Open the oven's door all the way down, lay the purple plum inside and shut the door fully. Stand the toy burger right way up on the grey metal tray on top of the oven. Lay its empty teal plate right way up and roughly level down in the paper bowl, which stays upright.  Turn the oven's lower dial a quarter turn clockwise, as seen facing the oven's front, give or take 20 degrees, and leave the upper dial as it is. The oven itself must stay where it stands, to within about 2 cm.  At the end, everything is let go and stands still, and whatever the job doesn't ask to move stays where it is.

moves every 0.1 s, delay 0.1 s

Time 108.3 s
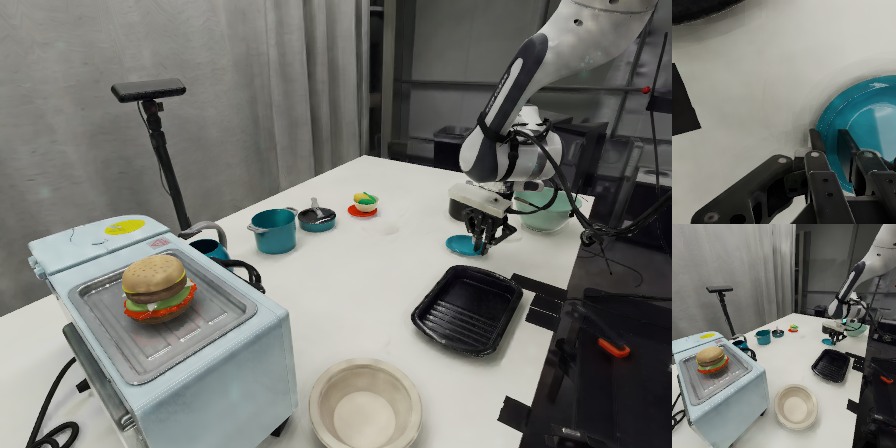C527 R587619445497600504440495580017e602467370

R501504502
R501504502
R501504502
R501504502
R501504502
R501504502
R501504502
R501504502
R501504502
R500483501
R499462500
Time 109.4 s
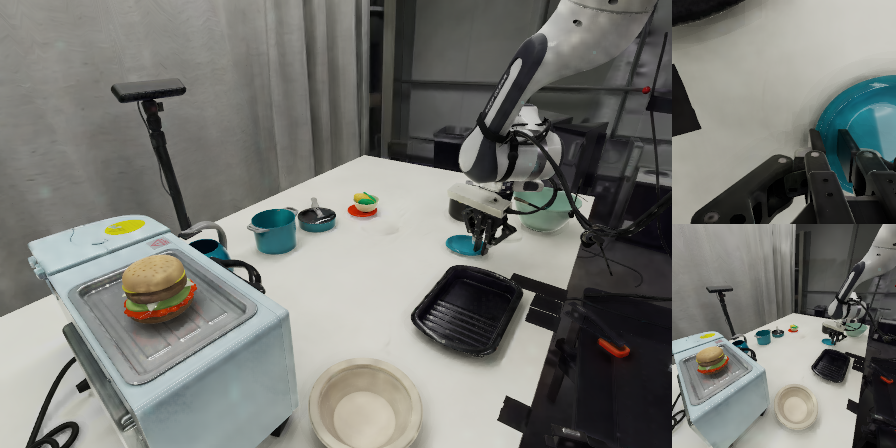C527 R587619445497600504441495580017e601466370

R494443492
R488427482
R481435467
R478451453499499502490
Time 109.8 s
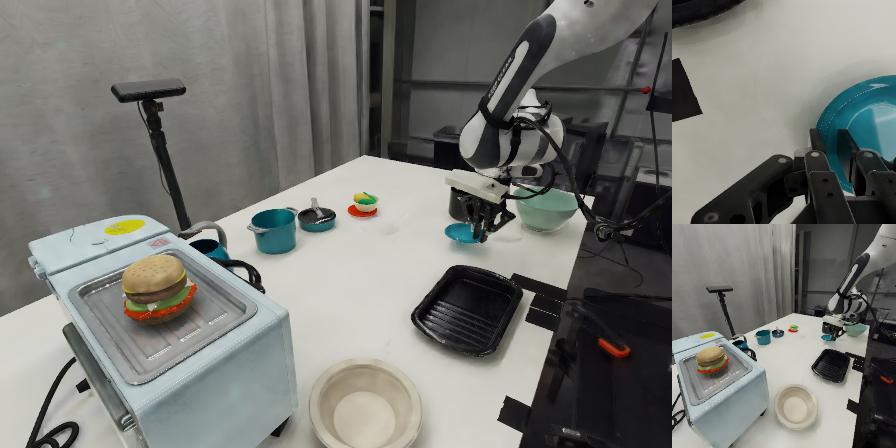C527 R585609447499600505441495581017e602462364

R479468446
R479482443
R480488446
R479490449500499502490
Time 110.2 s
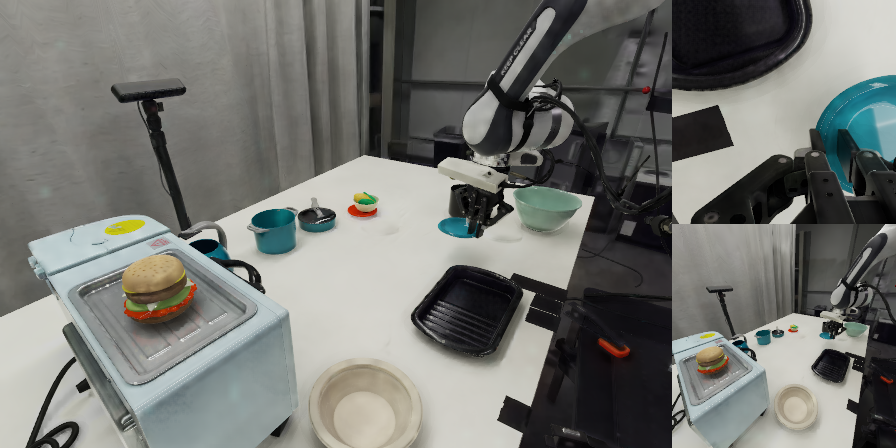C527 R577602435498600504441495581017e604455354

R479490451
R478490451
R477489451502499502490
R475489451502499502490
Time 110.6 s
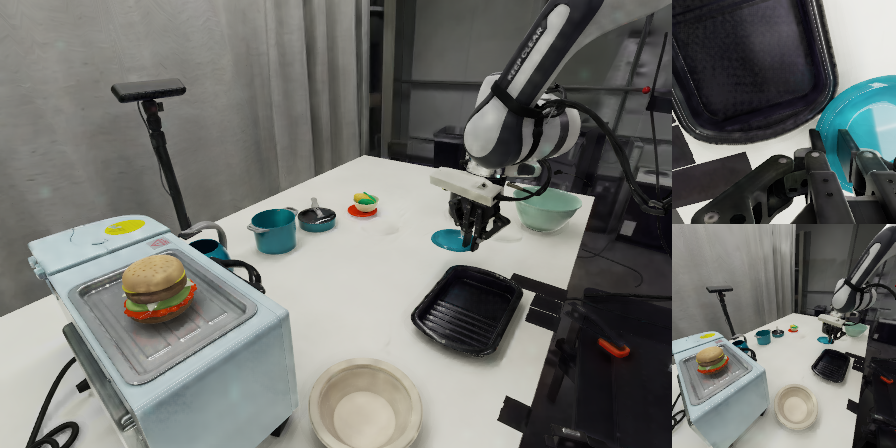C527 R569602422498600504441496581017e604453349

R475489451502499502490
R475489452502499502490
R476489453502499502490
R476489453501499502490
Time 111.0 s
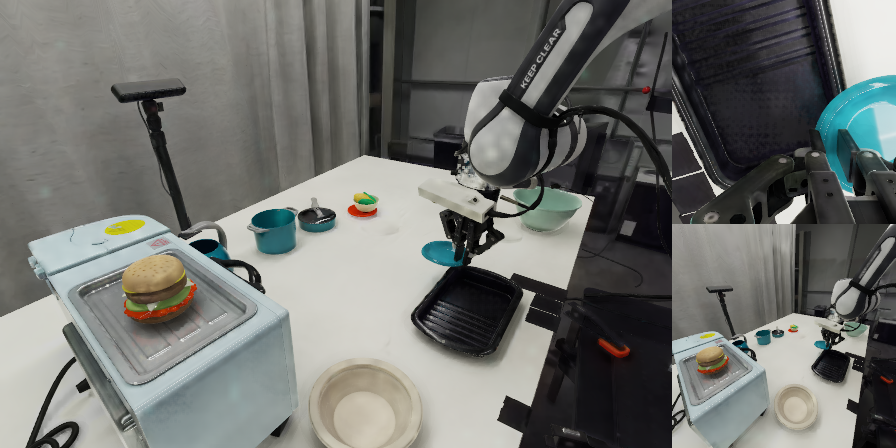C527 R561603409498600505441494581017e604451344

R477489453501499503490
R476489454501499503490
R477490454502499502490
R477490454
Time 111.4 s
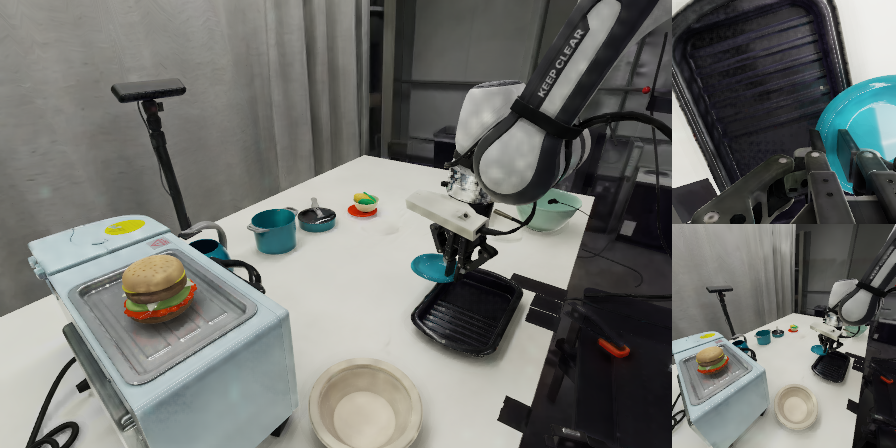C527 R553603396497600505441494581017e603450340

R476490454
R476490454501499502490
R476490456501499503490
R477491456501499503490
